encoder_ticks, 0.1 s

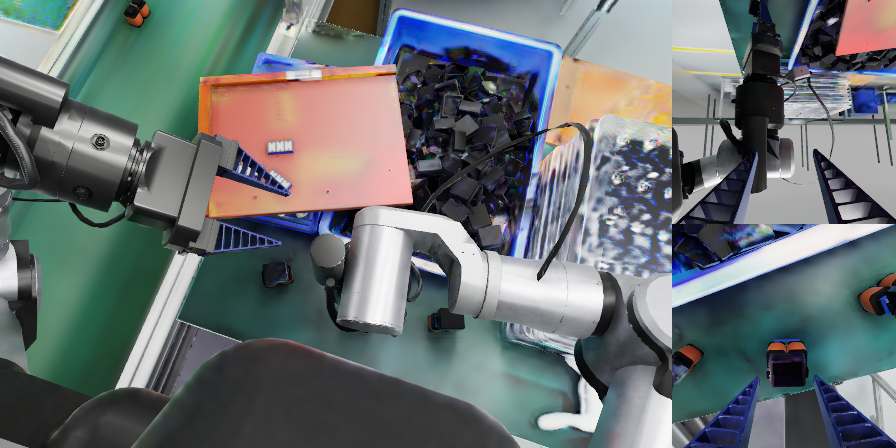R joints -80 -34 74 -115 -73 87 24, 252 -20 98, 5 -1 -100, -28 -96 -1, 57. L joints -26 49 22 -132 110 92 -69, 282 103 365, 14 -81 -57, 99 17 0, 57. Camera 143 -10 835, 30 10 -95, 30 -95 0
1141,1656,2892,743,1215,3041,2323,57,1748,2609,2298,547,3296,3094,1266,57

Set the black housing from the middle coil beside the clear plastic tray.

1158,1664,2913,756,1239,3025,2317,58,1748,2609,2298,547,3296,3094,1266,57
